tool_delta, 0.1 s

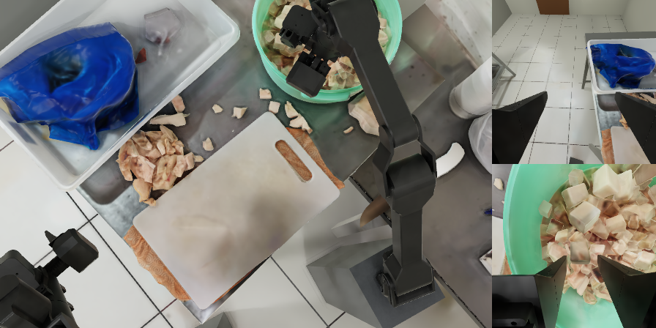R 138 1024 387, -6 99 14, 51 -9 86, 39. L -337 886 8, -50 65 57, 75 0 66, 86. Camera 1226, 0 99 17, 100 0 0

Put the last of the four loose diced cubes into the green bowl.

R501501475495506500501 L500500500500500500500
